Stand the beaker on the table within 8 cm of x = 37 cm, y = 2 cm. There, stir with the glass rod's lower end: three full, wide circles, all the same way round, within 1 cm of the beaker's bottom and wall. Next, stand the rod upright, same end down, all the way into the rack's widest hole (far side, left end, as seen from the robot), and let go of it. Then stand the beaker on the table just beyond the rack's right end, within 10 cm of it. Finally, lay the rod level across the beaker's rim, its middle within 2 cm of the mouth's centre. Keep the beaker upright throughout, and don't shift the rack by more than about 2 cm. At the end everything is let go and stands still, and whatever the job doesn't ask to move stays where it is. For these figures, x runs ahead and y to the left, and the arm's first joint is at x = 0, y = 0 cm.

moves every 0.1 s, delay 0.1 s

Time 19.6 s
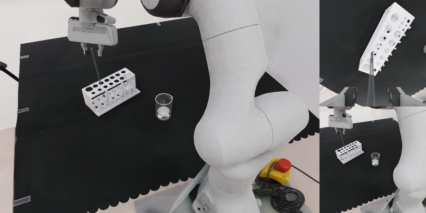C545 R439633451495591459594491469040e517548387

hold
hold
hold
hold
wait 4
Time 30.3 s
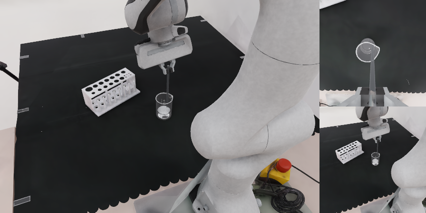C545 R512632424521593471589495546008e543517348

R480497504502507510493
R479497494497509510493
R480497487494509510493
R486497482491507507493
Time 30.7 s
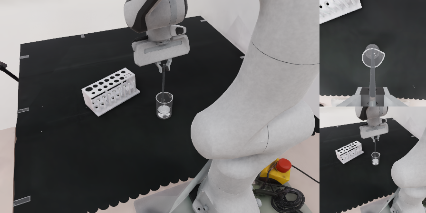C545 R508632424512595471591501541008e543517348

R493497477489505504493
R502497478489501500493
R509497480490499497493
R514497487493496495493
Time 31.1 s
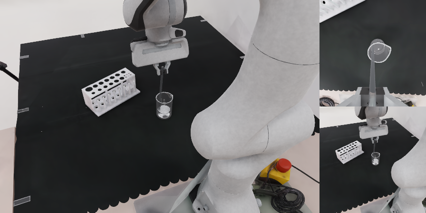C545 R508632420512592464592503539008e543517348

R520497494496494492493
R520497503500493492493
R518497510503493494493
R509497515506495498493
